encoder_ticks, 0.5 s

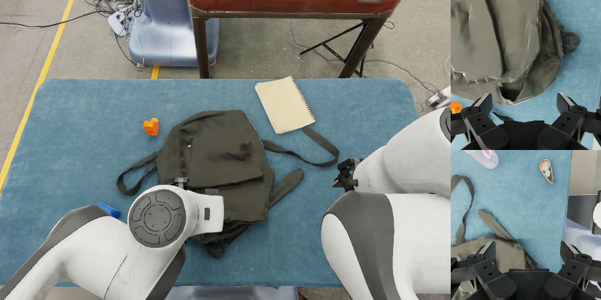R joints 1 -41 -1 -153 0 113 45, 329 -247 307, -1 1 -100, -100 -1 1, 85. L joints -8 -29 -24 -164 -4 146 18, 341 87 201, 21 6 -97, -98 1 -21, 85. Camera 216 -19 861, 39 1 -92, 1 -100 -1
2059,1587,2040,303,2047,3328,2564,85,1958,1715,1775,180,2005,3709,2255,85

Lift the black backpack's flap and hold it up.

2059,1587,2040,303,2047,3328,2564,85,2033,1835,1627,202,2097,3827,2082,85
